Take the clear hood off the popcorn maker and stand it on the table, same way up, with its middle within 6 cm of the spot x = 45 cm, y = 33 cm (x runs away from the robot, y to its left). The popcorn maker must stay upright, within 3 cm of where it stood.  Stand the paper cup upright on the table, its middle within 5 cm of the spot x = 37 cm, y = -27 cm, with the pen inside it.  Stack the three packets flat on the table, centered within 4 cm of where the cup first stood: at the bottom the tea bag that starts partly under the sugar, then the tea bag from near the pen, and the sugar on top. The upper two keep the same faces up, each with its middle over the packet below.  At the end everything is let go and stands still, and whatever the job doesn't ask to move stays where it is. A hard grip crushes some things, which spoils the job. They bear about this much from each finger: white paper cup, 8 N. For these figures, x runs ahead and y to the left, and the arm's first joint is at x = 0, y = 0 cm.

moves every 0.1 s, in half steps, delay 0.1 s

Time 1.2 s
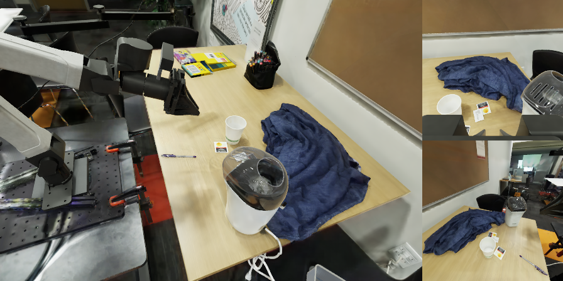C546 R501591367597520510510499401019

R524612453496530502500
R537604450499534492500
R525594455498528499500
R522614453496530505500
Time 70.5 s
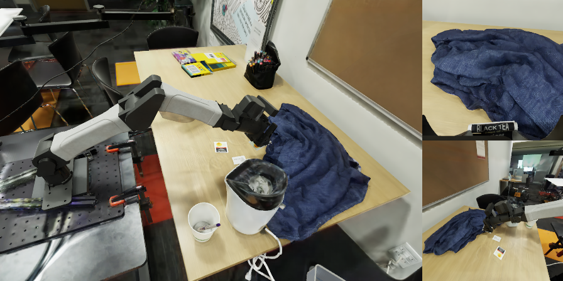C546 R562643397579547538544498410055

R465506557502506504500
R464498561503506503500
R465490570506506500500
R466488565506506500500
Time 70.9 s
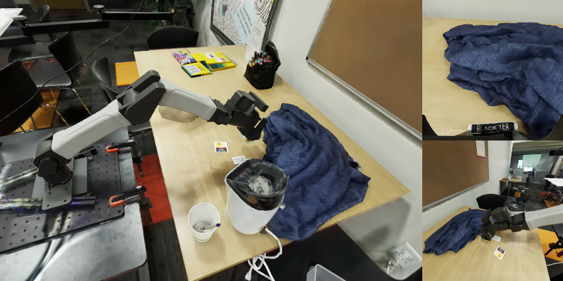C546 R556647407579549537543500410055

R468506554503506503500
R473518538500506503500
R479530524499506504500
R480542514498506506500
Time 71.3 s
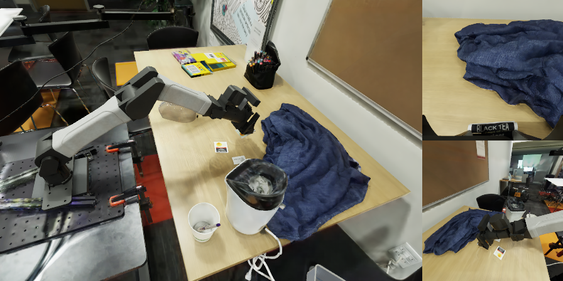C546 R552647415580548536541501409055

R480550512496504507500
R477558512495502509500
R477566509495500509500
R478572508495500509500
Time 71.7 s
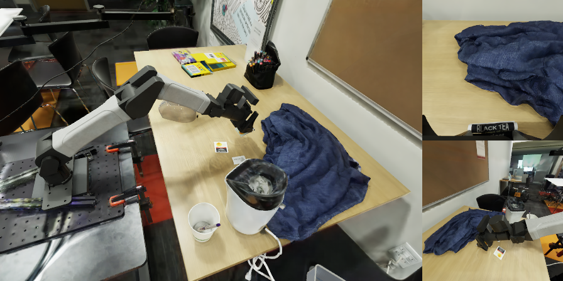C546 R552647417581547536540502408055

R478578505494500510500
R476586503494500513500
R476590503494500513500
R478584505494500510500
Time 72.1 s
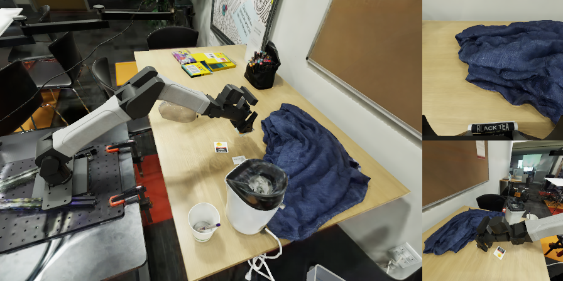C546 R551650417580548535539502408055

R479572506495500509500
R481564504495500509500
R479562503495498509500
R480562502494498510500
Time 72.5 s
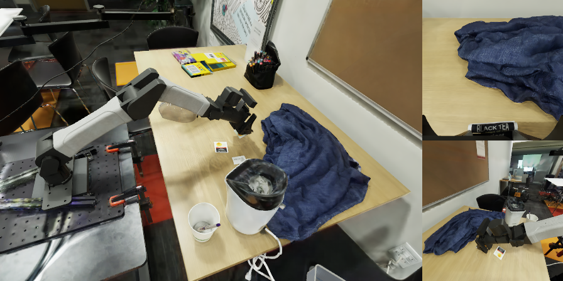C546 R551651417581547535539502408055

R479564500494498510500
R479564500494498510500
R480558502494498510500
R483540501496500507500
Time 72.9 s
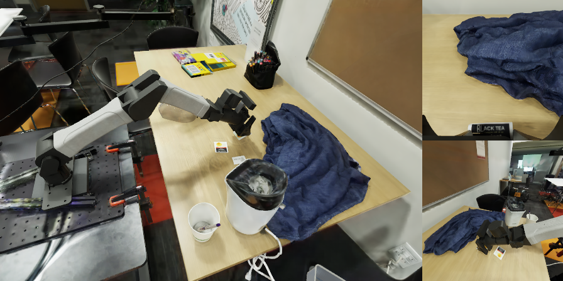C546 R550657417579550535540502408055

R492516501
hold
R504492498
R504490498
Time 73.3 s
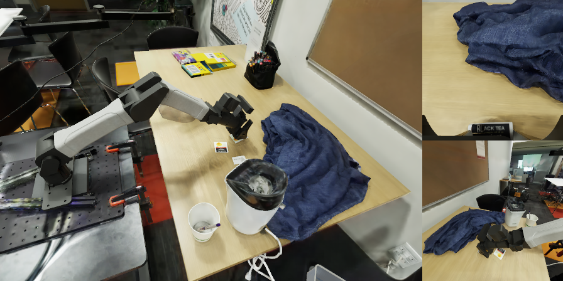C546 R548660418578552534539502408055

R504490498
R504492498
R504492498
R503492500
R503492500
R503492500
R503492500
R503492500
R503492500
R502492501
R502492501
R502494501
R502494501
R502494501
R502494501
R488510492494498508490
R473528485489498517490
R476524488491498514520
R491506495496500505521
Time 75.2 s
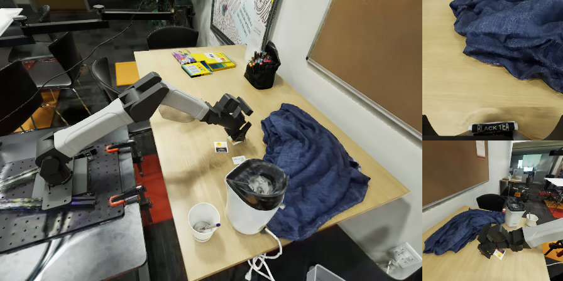C546 R545663416574559532539501408059

R506450502501500496514
R515402507506500490500
R513382506505496488500
R510368506505494488500
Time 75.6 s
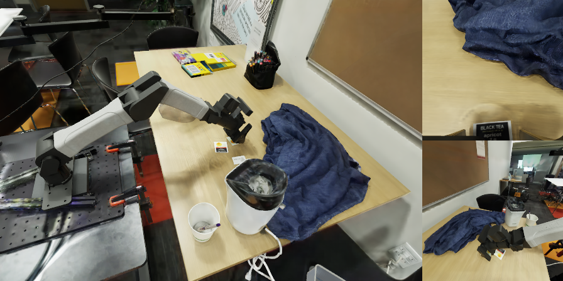C546 R545659416575558532539501408074

R502394501502484491500
R490434494498476496500
R480476486494468500500
R477500478493462502500
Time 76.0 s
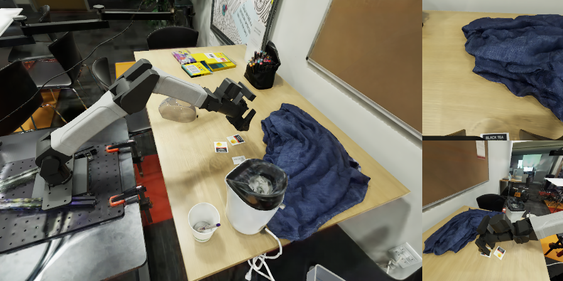C546 R545646417574555539546500411074

R478500473492460501500
R481486479494456498500
R483468486495454493500
R482460490498452493500
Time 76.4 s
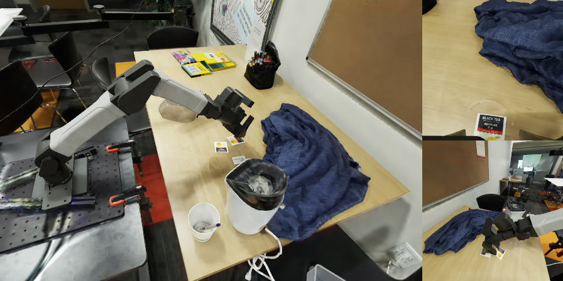C546 R540651412563560550563499422074

R481462489498452493500
R480470486497452495500
R479476485497452495500
R479478485497452495500
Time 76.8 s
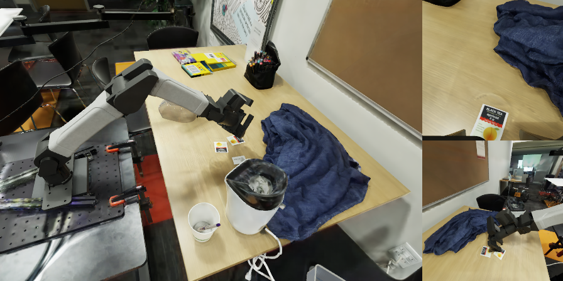C546 R537650409551562560577498437074

R473500485497452497500
R472520484496452502500
R482514490498464499500
R491504492501464496500
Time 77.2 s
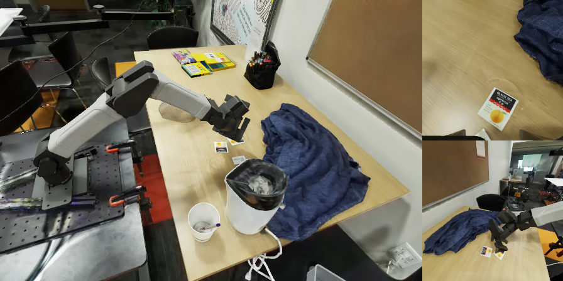C546 R531653406537566566587500451074

R494498492502462494500
R492498488501456496500
R499496486502456491500
R499502486503454490500
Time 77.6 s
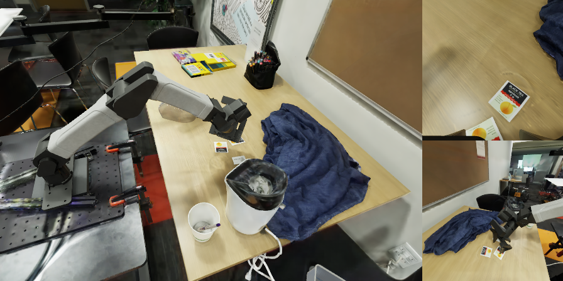C546 R527652403522567571595502469074

R494508485502454491500
R493510486504454493500
R496510489505454491500
R502512488505458488500
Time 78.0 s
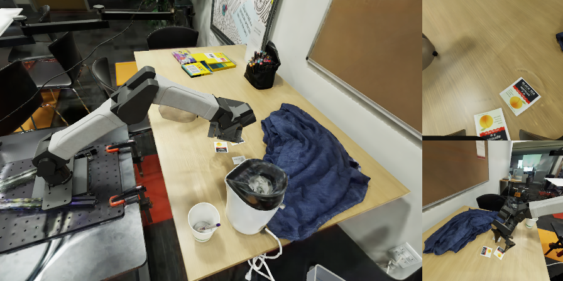C546 R523652400505569573599505489074

R506516490506462487500
R512524495505472488500
R517528499506482490500
R516530500506488492500
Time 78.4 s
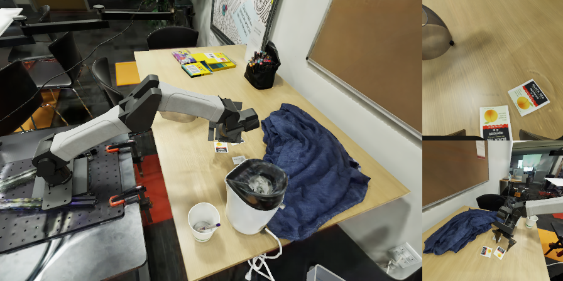C546 R523653399498568573600502501074

R511530499505492497500
R511528496504494498500
R511528496
R508522496
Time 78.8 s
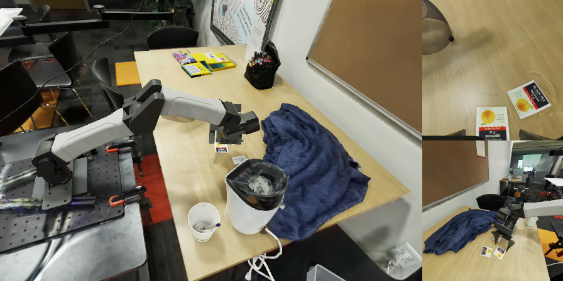C546 R524656399497568573600500504074

R508518496
R507514495
R507514495
R507514495
R507514495
